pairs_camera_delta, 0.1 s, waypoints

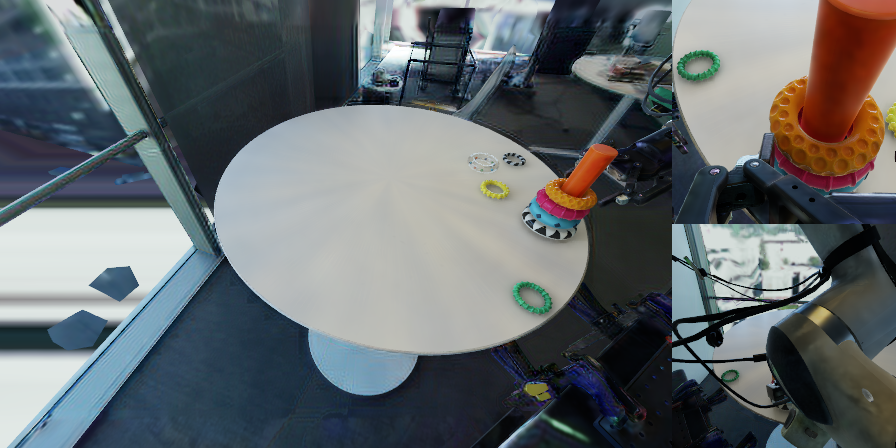R 503 -70 575, -81 48 33, -16 -72 67, 88. Camera 462, 0 -69 -72

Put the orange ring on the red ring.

position x=+26 y=-33 z=+3 rotation rx=-0.5 ry=-0.4 rz=-0.2
